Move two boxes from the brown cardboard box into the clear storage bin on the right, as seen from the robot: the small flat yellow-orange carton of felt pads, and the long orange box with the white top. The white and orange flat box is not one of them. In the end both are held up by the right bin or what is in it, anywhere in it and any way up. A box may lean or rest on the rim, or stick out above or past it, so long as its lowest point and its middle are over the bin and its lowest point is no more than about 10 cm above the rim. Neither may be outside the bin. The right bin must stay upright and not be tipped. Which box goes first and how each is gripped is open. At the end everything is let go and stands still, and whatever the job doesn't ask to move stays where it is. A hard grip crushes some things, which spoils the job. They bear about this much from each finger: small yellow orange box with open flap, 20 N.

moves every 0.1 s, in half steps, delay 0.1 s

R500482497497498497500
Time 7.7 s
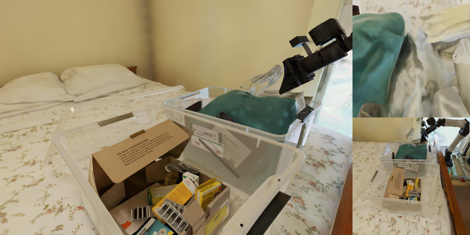C524 R600554421450562560577500564073

R500464497495496494500
R487434488491490489500
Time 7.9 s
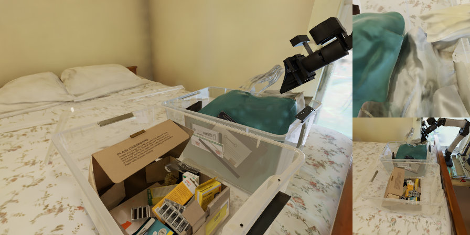C524 R601551421451563560577499564073

R472424477487482485500
R434448443490470485495
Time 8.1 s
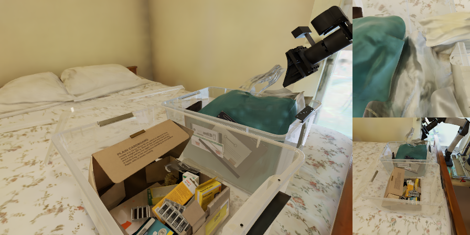C524 R601545419452567557576498565073

R401476414494458490495
R387508392495454488493
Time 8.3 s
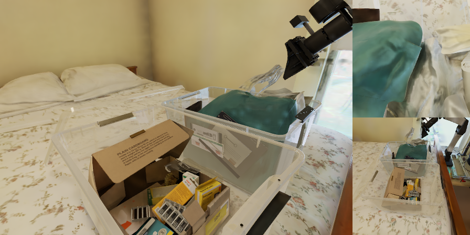C524 R598539417450568554572498570071

R388520391497456487500
R392524392498460486492
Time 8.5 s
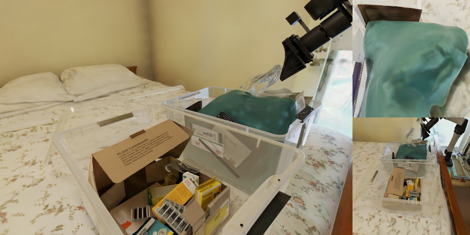C524 R585537404441569542556497583065

R394522394498462486500
R394520394499464487493
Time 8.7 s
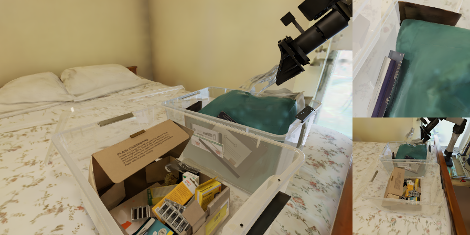C524 R575538394438571533543496590059

R391520394499464487500
R391522391501462486493
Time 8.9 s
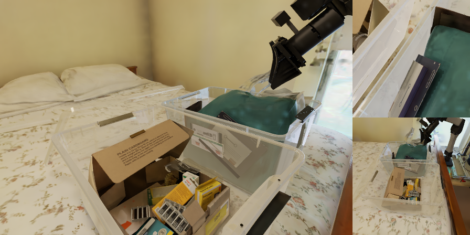C524 R566538384435572525531495595055

R391524391501460486500
R391544394502454485494
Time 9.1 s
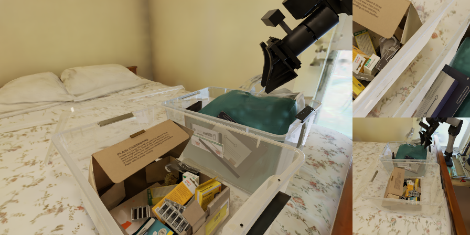C524 R556538374434574517520494598050

R389560398504448483500
R401596411503438479500
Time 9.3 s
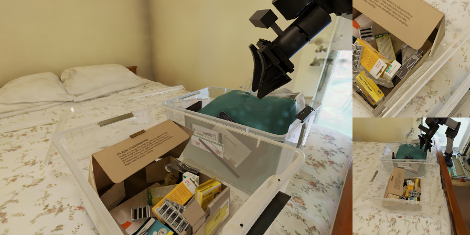C524 R549539368434574513511493599048

R409622420503430479500
R430628439501434477500
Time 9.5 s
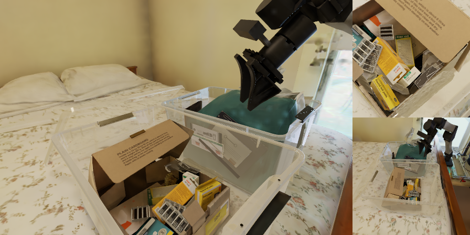C524 R539546359437578502492491599046

R441620448501438483500
R459592459499450487500
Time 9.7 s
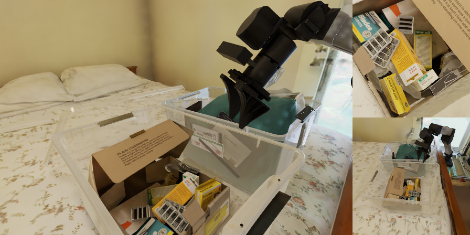C524 R533556356442581493477491597046

R473570466499460490500
R485546473499472493500
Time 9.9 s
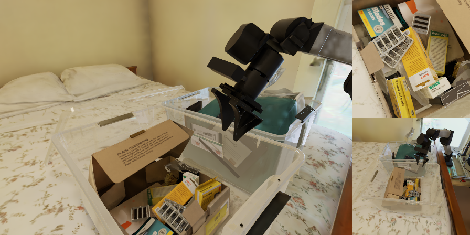C524 R530562354445582487465492593046

R493532480498482494500
R498526483498490494500
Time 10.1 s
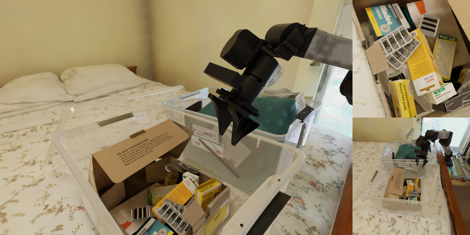C524 R529564353446583484460491591046

R498526486496494493500
R499528487496496493500
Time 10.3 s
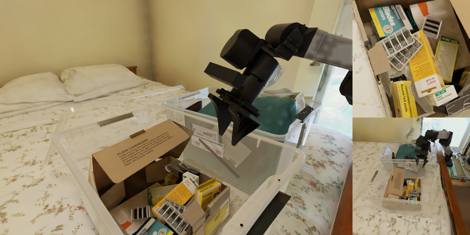C524 R528564352446582483458491590046

R499526487496496493500
R501528489498496491500
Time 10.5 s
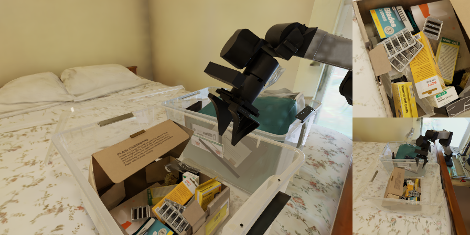C524 R528564352446582482458492590046

R501524492499498493500
R502512496
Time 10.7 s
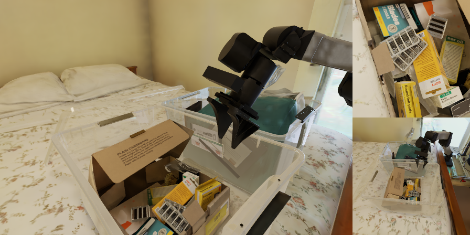C524 R528566351448583481457493590046

hold
R501494502
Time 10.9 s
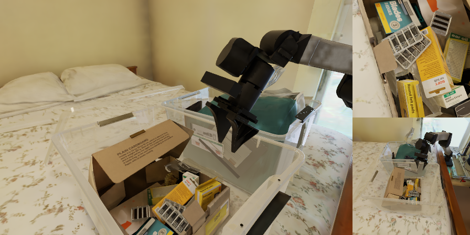C524 R528568350449584481456494590046

R501494502
R501494502
R501494502
R501496502
R501496502
R501496502
R501496502
R501496502
R493510501503494500500
R484524500504490502500
R469550501508480501500
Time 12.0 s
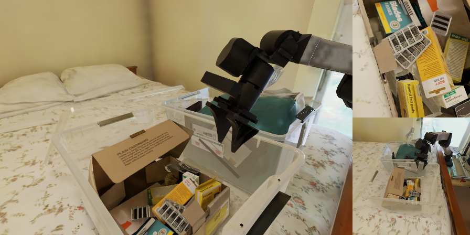C524 R528568351449584481455493589046

R455580500511472498500
R453608498511474491500
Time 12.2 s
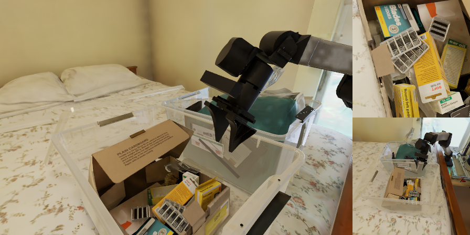C524 R526569351448583480452490587046

R453618498508478491500
R463604498502490490500
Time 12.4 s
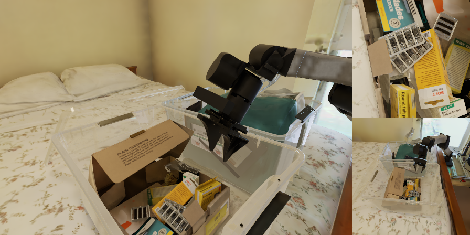C524 R523578351452585480446490584046

R472586495496498490500
R480574496495504488500
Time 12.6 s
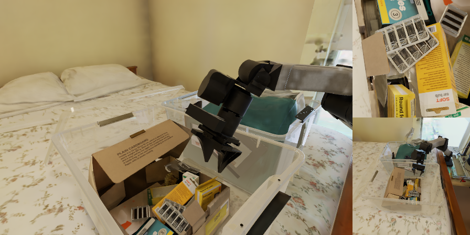C524 R520585351455587479444491582046

R487572498495508488500
R494570500494510487500
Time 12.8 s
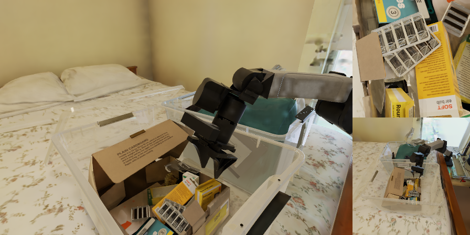C524 R519590351457588479444492582046

R497566500495510488500
R498566501497508487500
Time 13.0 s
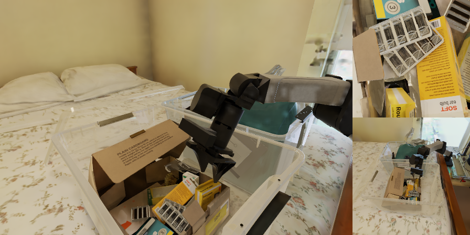C524 R518592351458588479444494583046

R501566502498508489500
R501566502499506487500
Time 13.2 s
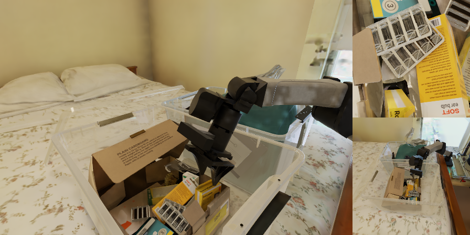C524 R518595351459589479445495584046

R504560502501506489500
R504550502499506490500
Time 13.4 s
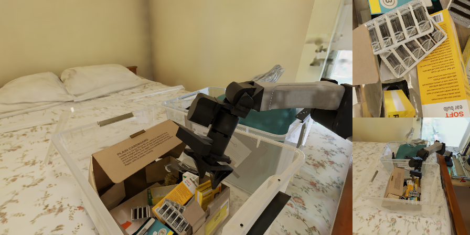C524 R518598351460589479446496584046

R504540502501506492500
R504536502499504493500
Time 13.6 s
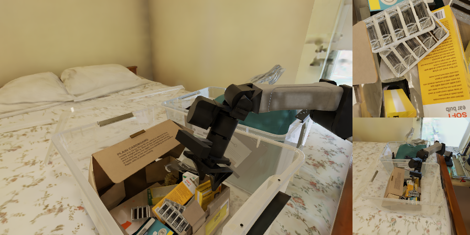C524 R518599351461589479446496584046

R504536502501504492500
R505536503501504492500
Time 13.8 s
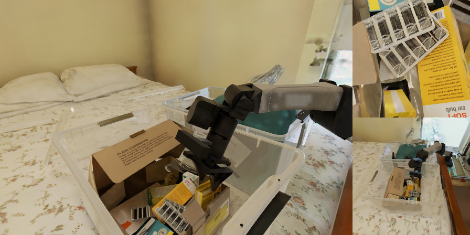C524 R518600351461589479446496584046

R504534502500504494500
R503528503500504494500
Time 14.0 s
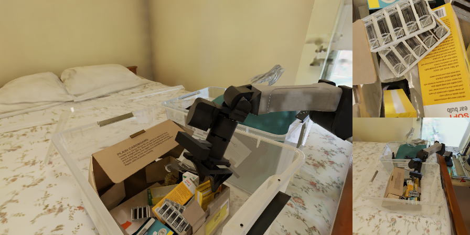C524 R518601351461590479446497584046

R505518503
R503504503
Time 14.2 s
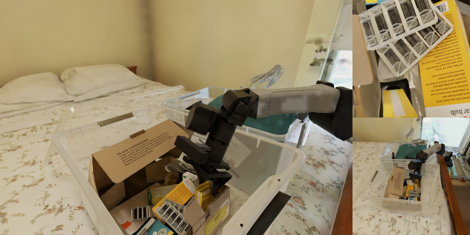C524 R518604351463590479447498585046

hold
hold
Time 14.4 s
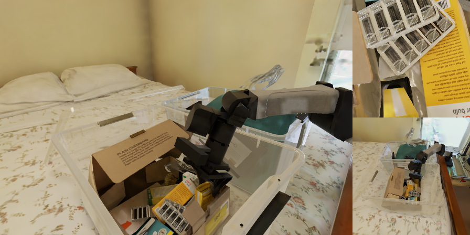C524 R519604351463591479447499585046

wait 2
R498498501500500500495
R498498501500500500495
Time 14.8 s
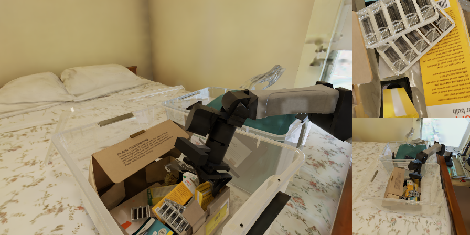C524 R519604351464591479447499585045

R496498501500500503493
R497498500500500503493
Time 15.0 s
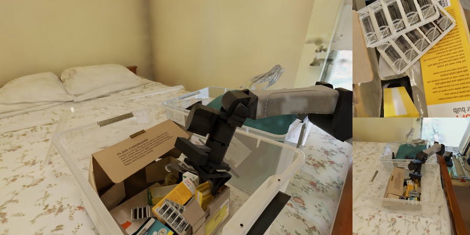C524 R519604351464591479447499585039

R498500501500500500493
R503498500502500499493
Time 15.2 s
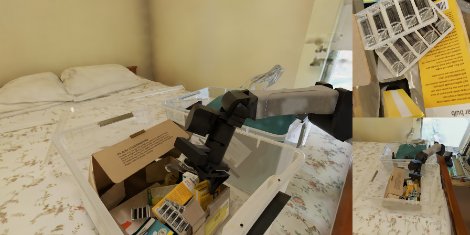C524 R518604351463590479447498585031

R501498502500500500495
R497498500500500503493
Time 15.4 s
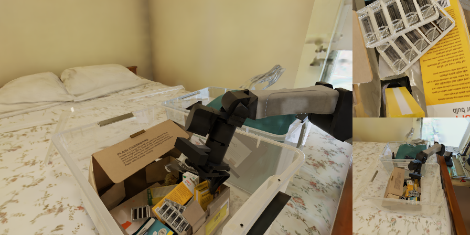C524 R519604351464591479447499585028

R499498498500500500493
R500498500500500500495
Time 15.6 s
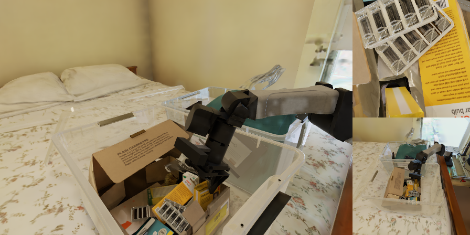C524 R518604351463591479448498585026

R500496500500500500493
R498498501500500500495
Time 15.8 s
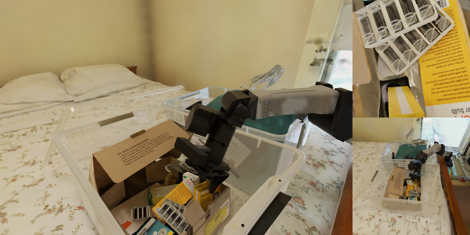C524 R519604351464591479448498585025

R497498500500500500495
R499478498500500506507
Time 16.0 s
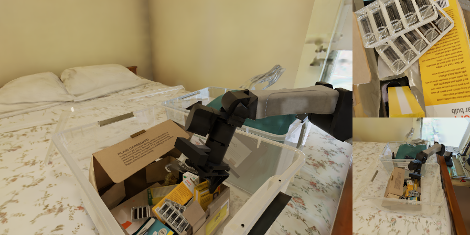C524 R519604351464591479448498585025

R499464498498498507500
R503436495498498510500
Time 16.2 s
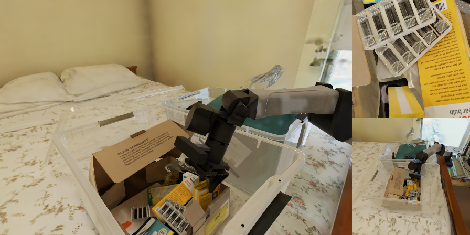C524 R518604351463591479448498585025

R502402493499498517500
R505358488501502526500
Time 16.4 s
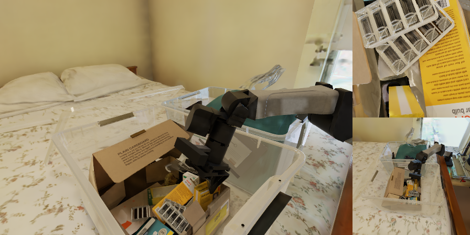C524 R519604351464591479448499585025

R510320481501504534500
R523294477503510540500
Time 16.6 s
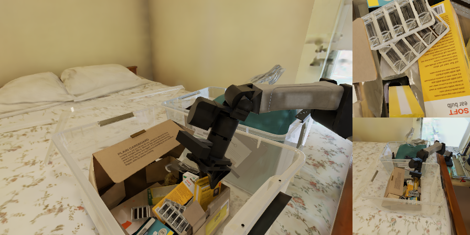C524 R519597351460589480448496585025

R531292478503514540500
R543300489503520534500
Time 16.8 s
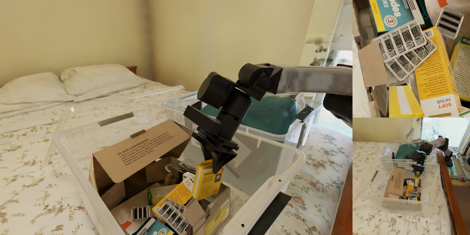C524 R520581349450585481451490586025

R547312499504526531500
R554322519505528530500
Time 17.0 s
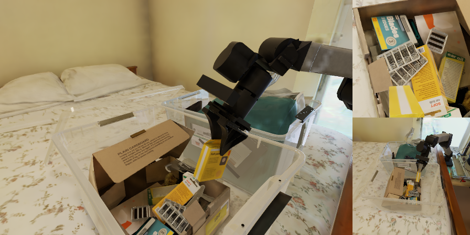C524 R523566347442580484455485588025

R557316535508528533500
R575332567512522532500
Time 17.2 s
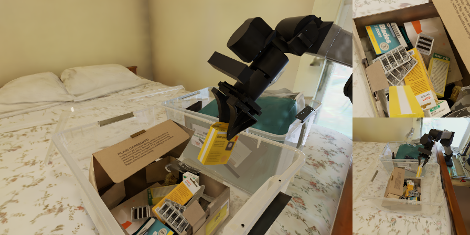C524 R525559348439578488460483590025

R584348596516516534500
R599392626521508524500
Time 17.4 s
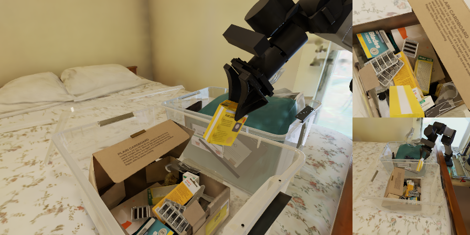C524 R531544352432573494468477592025

R602434650527502516500
R599468653531496508500
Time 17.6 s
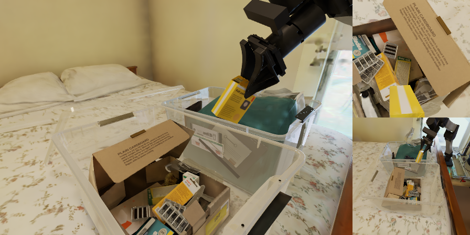C524 R537536359427568499473473592025

R595484642531490505500
R593482634528484505500
